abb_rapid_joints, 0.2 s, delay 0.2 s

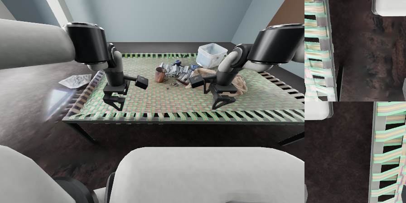R joints -86 79 -74 -142 10 54 -74, 353 -186 349, 1 -1 -100, 100 -2 2, 89. L joints -86 80 -74 -142 10 52 -76, 344 184 348, -2 1 -100, -100 0 2, 89. Torso joints 249. Base. Camera 63 62 633, 69 -1 -72, 0 -100 1
T_ROB_R: MoveAbsJ [-86.0,79.0,-73.8,-141.7,9.9,53.9,-74.2], vmax, fine, tool0;
T_ROB_R: g_MoveTo 89.2;
T_ROB_L: MoveAbsJ [-86.0,79.9,-73.8,-142.3,9.8,52.1,-76.1], vmax, fine, tool0;
T_ROB_L: g_MoveTo 89.1;
Set_torso [248.9];
Set_base [0.0,0.0,0.0];

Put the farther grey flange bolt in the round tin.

Set_base [20.1,-2.9,0.0];
